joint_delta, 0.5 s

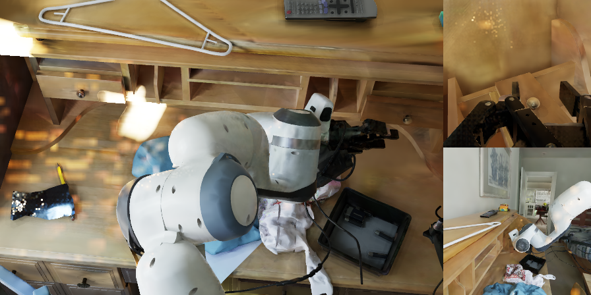R joints 49 40 -56 -115 -74 142 60, 669 -177 204, 38 -88 -29, 7 35 -94, 46. Camera -188 -26 1352, 54 14 -83, 26 -97 0

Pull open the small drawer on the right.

R457542508550474543449499
